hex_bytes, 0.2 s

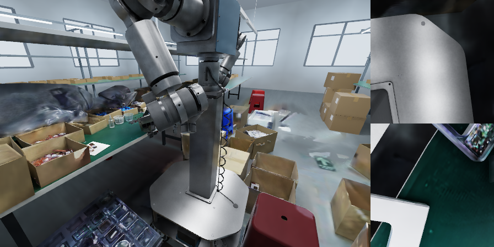R -189 381 951, -2 100 2, 73 3 -69, 61, tips -105 -37 152, -143 -110 147, -110 -121 149, -52 -80 42, -35 -101 42. L -113 364 774, 35 94 -5, -94 35 -6, 122, tips -106 26 157, -170 154 140, -147 176 141, -47 83 40, -29 104 39. Camera 401, 0 37 93, 100 0 0

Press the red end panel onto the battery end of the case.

800800800800800800A708008008008008008008008008008008008008008008007E68347F87FA7FA7FF48A800800800800800800800800800800800800800800800
